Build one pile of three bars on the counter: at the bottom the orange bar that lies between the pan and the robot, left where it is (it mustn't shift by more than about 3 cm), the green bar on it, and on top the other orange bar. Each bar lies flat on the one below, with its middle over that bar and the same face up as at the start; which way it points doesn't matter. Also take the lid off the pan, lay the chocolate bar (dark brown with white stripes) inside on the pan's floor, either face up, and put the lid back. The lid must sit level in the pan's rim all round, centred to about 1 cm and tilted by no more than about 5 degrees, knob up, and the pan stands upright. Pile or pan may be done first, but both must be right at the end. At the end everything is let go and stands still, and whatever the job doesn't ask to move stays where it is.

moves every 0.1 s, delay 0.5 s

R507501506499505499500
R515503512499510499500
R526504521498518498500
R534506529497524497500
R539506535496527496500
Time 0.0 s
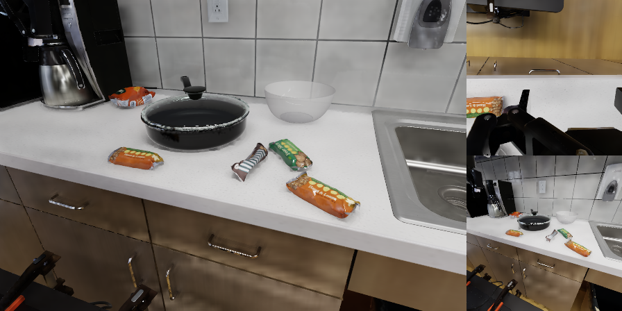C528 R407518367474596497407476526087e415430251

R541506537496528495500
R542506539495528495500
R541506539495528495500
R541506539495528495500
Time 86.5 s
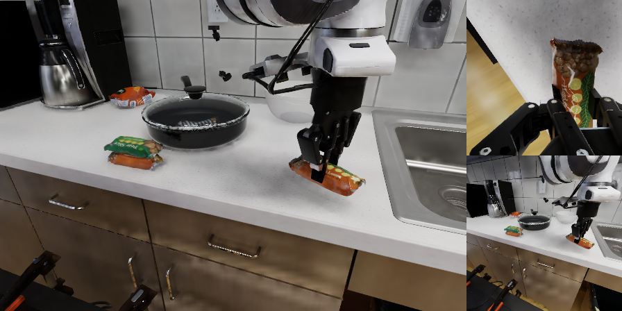C528 R536563346501600503575497566030e445435300

R500495498
R500496499
R501497500
hold
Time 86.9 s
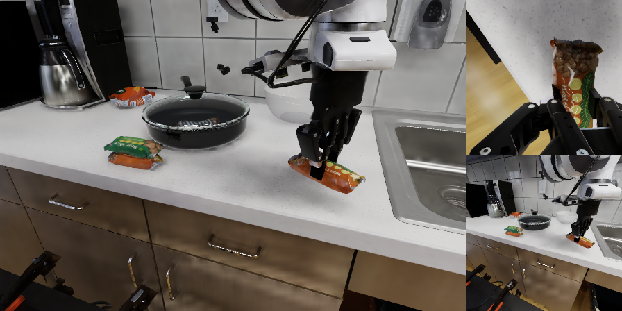C528 R536562346501600502576498565030e444435299

hold
hold
hold
R492499503
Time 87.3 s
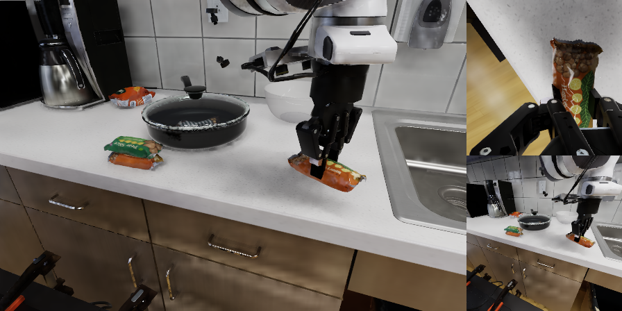C528 R535561345500600500576500565030e444434299

R485497506500498500490
R472493511500496500490
R460490514501494500490
R459489513501494500490
R455488514502494500490
R454487514502494500490
R451487514502494501490
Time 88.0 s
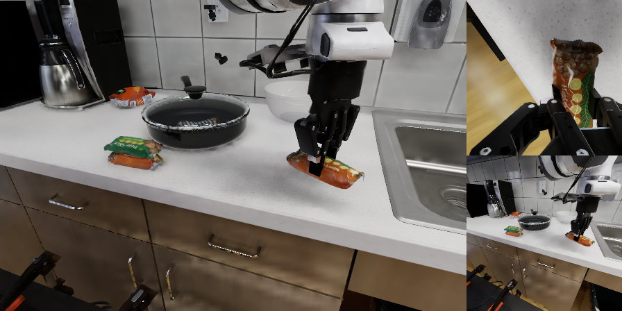C528 R534560346500600499576501566030e443434298

R463491510502495501490
R462490510502495501490
R461490511502495500490
R455489514501494500490
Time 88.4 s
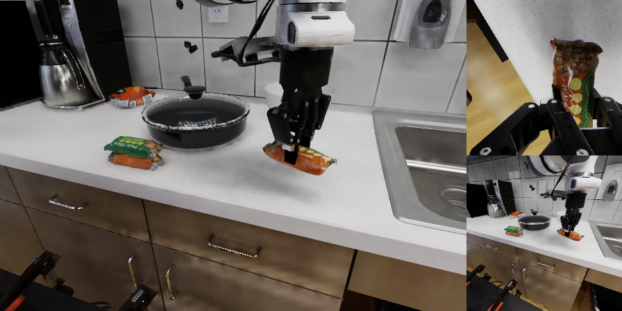C528 R524557351501600498571501570030e439431293

R464492511501495500490
R463491511502495500490
R461490511502494500490
R456489513501494500490
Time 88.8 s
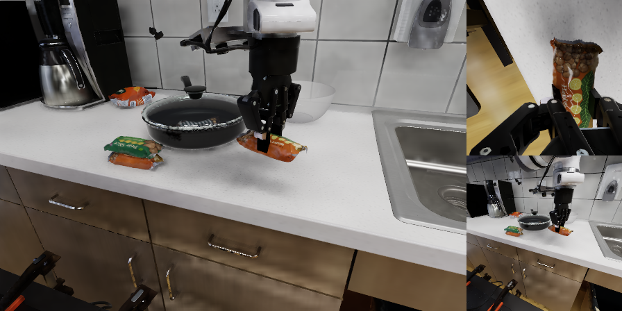C528 R513553355500600498567501574030e435429287

R465491510501495500490
R464491511501495500490
R462491511501494500490
R457490513501494501490
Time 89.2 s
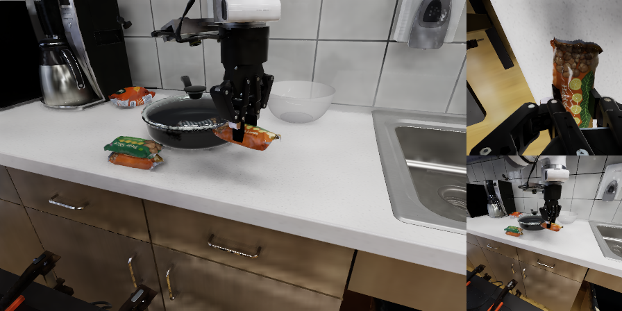C528 R503550359501600499563501577030e432428282

R466492510501495500490
R464492511501495500490
R462492511501494500490
R457491514501494500490
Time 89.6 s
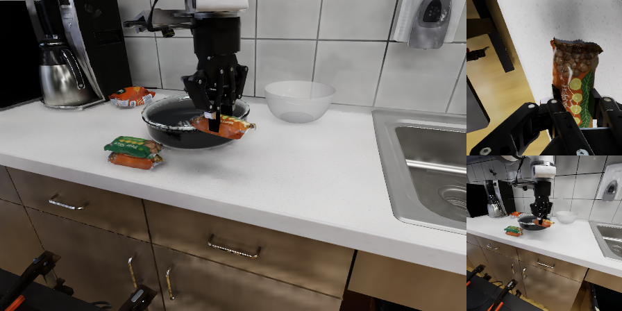C528 R493547363501600499559501581030e429427277

R466493510501495500490
R465494511501495500490
R463496511501494501490
R456496514501494501490
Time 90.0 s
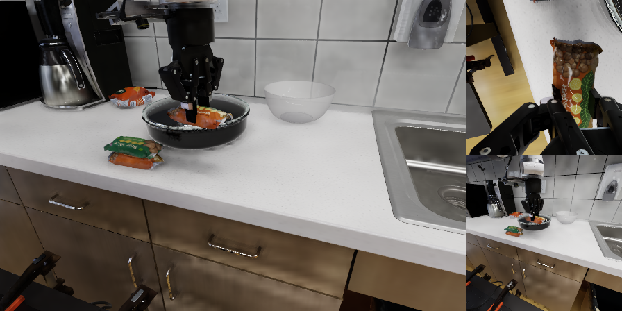C528 R482544367500600499554501584030e427427274

R465498511501495501490
R462502512501495501490
R460505513501495502490
R456508515501495502490
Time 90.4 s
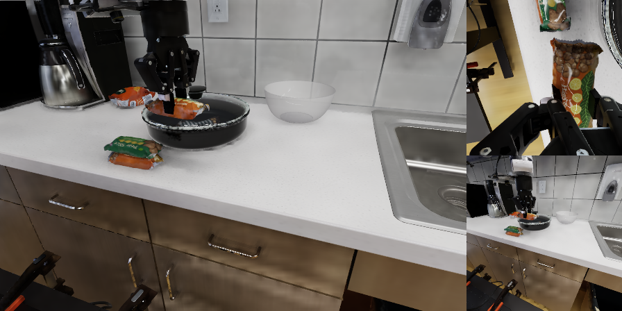C528 R472542371501600499549500587030e425427272

R454517517501494502490
R456525517501494503490
R466526515502496503490
R476532514503497503490
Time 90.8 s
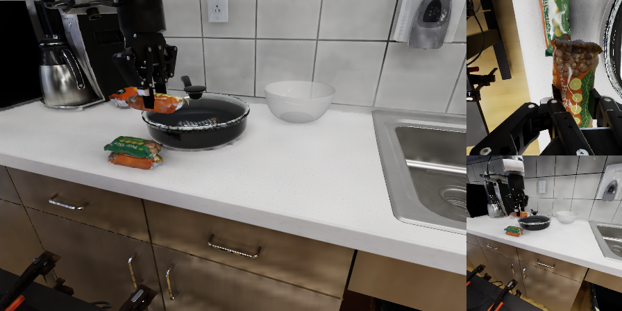C528 R462541374502600499544500590030e424427271

R484533513503498503490
R487533511503499503490
R489528510503499503490
R490525510503500503490
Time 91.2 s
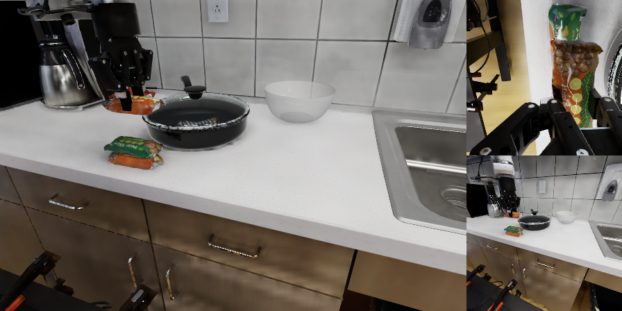C528 R450543377503600497538501593030e423427273

R491521509503500503490
R492519508503500503490
R493518508503500503490
R493515507503500503490
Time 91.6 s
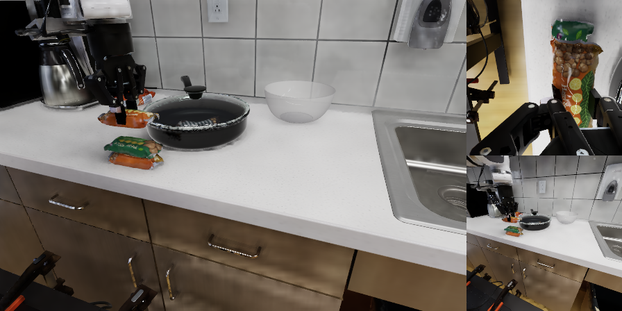C528 R447550378503600497535502594030e423427278

R493515507503500503490
R493515507504500503490
R493515507504500503490
R493514507503499502490
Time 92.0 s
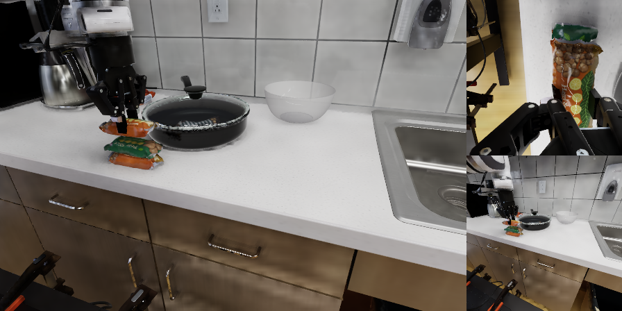C528 R446555379503600497535502594030e423427281

R493512507503499502490
R494510507503499502490
R494509507503500502490
R495508506503500502490
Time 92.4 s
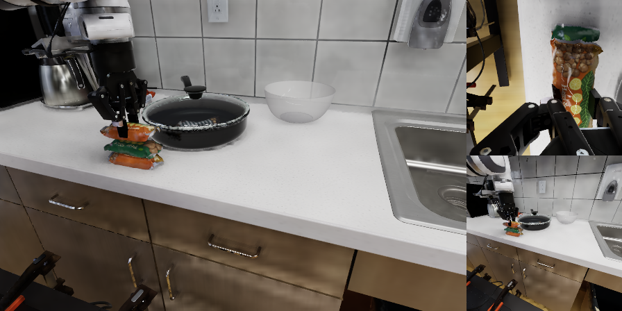C528 R446557379502600497536502593030e424427283

R495507506503500502490
R495507505503500502490
R497505503
R499502501
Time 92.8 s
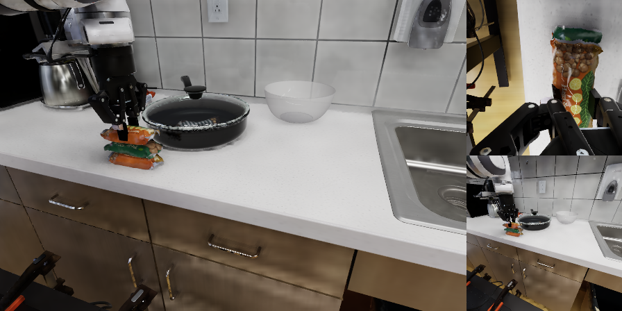C528 R446559379502600497535502594030e424427284

hold
hold
hold
hold
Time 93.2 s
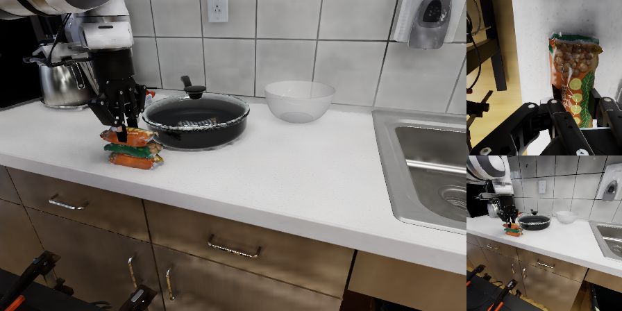C528 R444560381501600499536500593030e424428285

hold
hold
hold
hold
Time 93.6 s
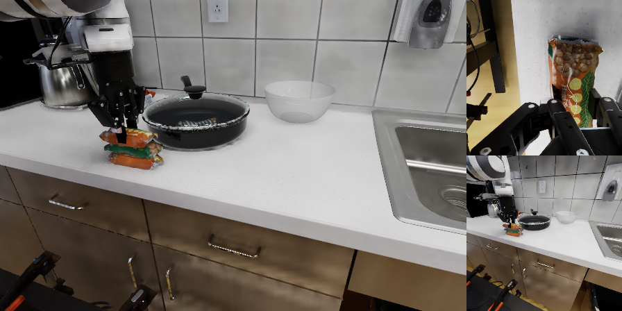C528 R444561381501600500535500593030e424428286

R500499499500500500528
R500499500500500500528
R500499500500500500528
R499499500500500500519
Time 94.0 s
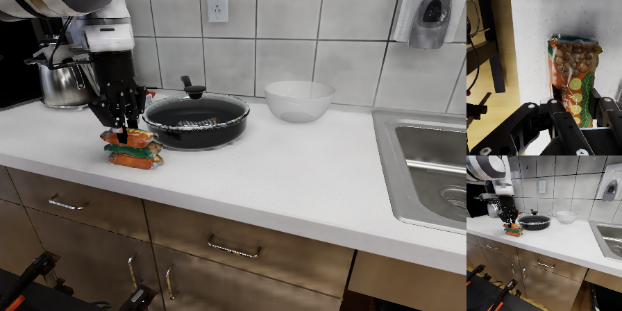C528 R444561381501600500535500594030e424428286

R499499500500500500510
R500499500
R500500499
hold
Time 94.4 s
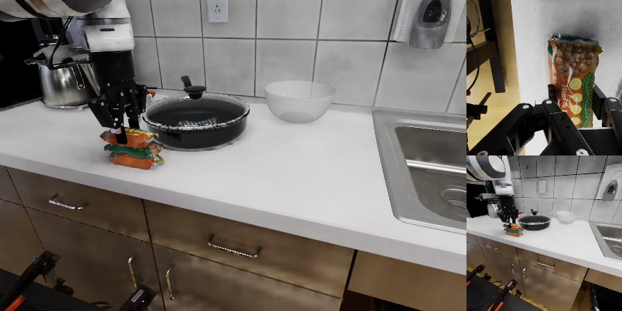C528 R445561381501600500535500594043e424428286

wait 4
R500490500
R500480500
R500461500
R500444498
R500436498
R501434498
R501446497498500500530
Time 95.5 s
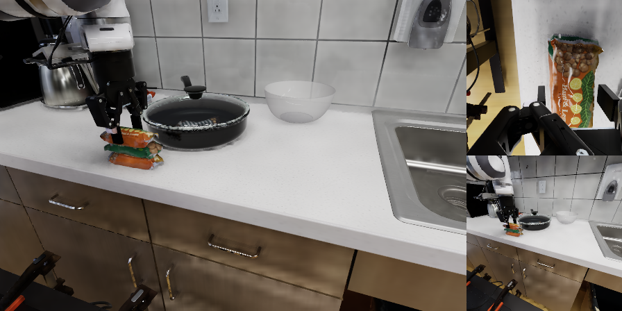C528 R444560381501600501535499594058e423427284

R502458497497500499530
R503476498497500499527
R503488499496500499517
R503496499496500499508
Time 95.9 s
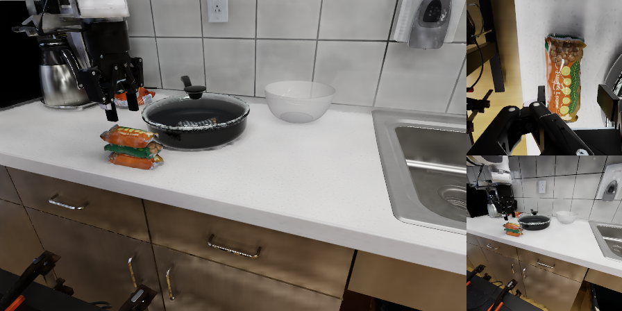C528 R444546381500600502535498594058e423427276

R503499499496500499500
R504499499496500499500
R504499500496500499500
R504499501497500499500
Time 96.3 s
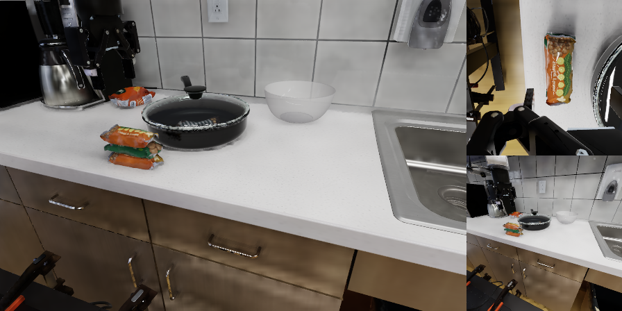C528 R444534381499600503535497594084e422427268

R504500502
R503501502
R503501501
R502501500
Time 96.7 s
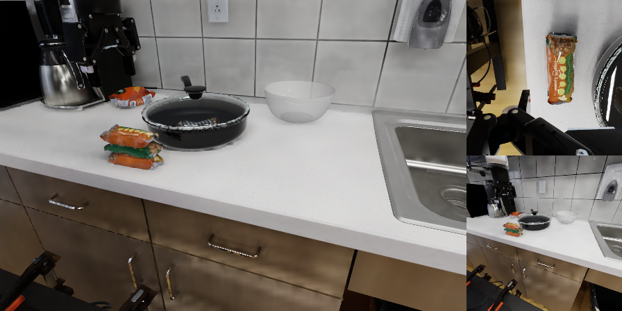C528 R443533380499600502535498594088e422427268

hold
hold
hold
hold
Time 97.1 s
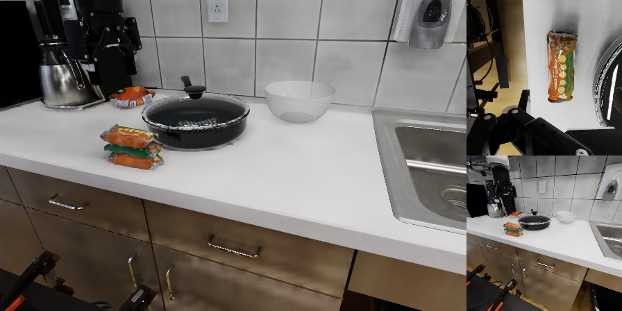C528 R444533381499600500535500594088e422427270

hold
hold
hold
hold
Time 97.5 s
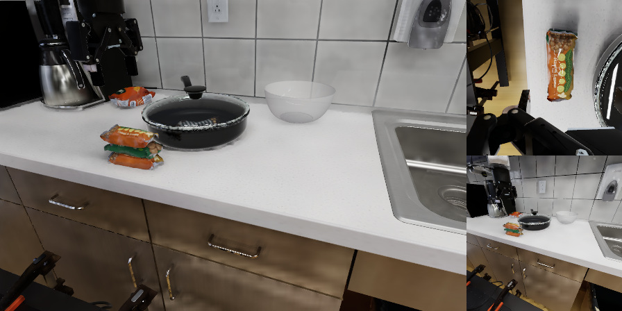C528 R445533381500600499535501594088e422427270

hold
hold
hold
hold
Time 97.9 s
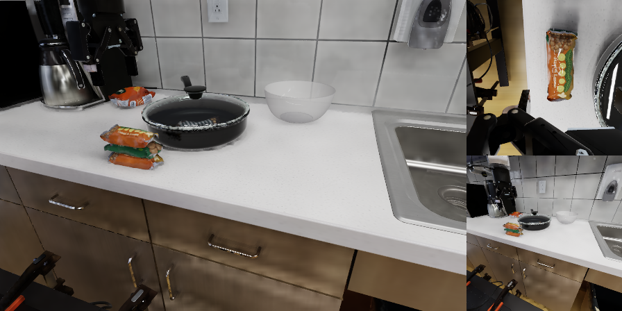C528 R445533381500600499535501594088e422427270

hold
hold
hold
hold
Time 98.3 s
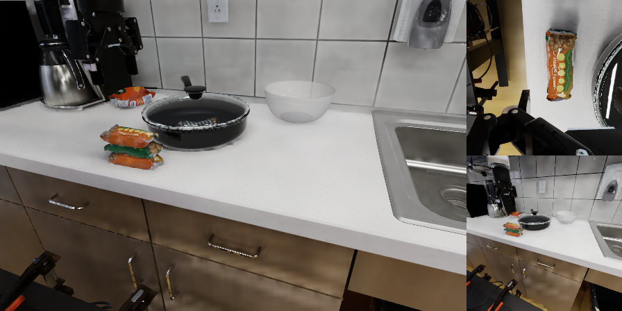C528 R445533381500600500535500594088e422427270

done
